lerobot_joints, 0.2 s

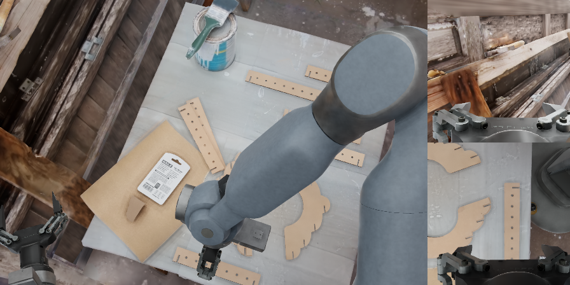R joints 65 68 -114 128 -33 30 -30, 274 -103 120, -1 0 -100, -71 70 0, 101. L joints 75 -79 -31 -114 -8 24 6, 540 206 140, 95 -15 -28, -17 -99 -3, 103. Camera 91 -7 1215, 34 -17 -93, -44 -90 0
{"right_j1.pos": 64.6, "right_j2.pos": 67.9, "right_j3.pos": -113.6, "right_j4.pos": 128.1, "right_j5.pos": -33.5, "right_j6.pos": 29.5, "right_j7.pos": -29.9, "right_grip.pos": 98, "left_j1.pos": 74.7, "left_j2.pos": -79.0, "left_j3.pos": -31.0, "left_j4.pos": -114.3, "left_j5.pos": -8.0, "left_j6.pos": 23.8, "left_j7.pos": 6.2, "left_grip.pos": 100}

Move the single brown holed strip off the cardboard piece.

{"right_j1.pos": 65.2, "right_j2.pos": 68.2, "right_j3.pos": -113.1, "right_j4.pos": 127.4, "right_j5.pos": -32.6, "right_j6.pos": 30.3, "right_j7.pos": -29.8, "right_grip.pos": 100, "left_j1.pos": 74.7, "left_j2.pos": -79.0, "left_j3.pos": -31.0, "left_j4.pos": -114.3, "left_j5.pos": -8.0, "left_j6.pos": 23.8, "left_j7.pos": 6.2, "left_grip.pos": 100}
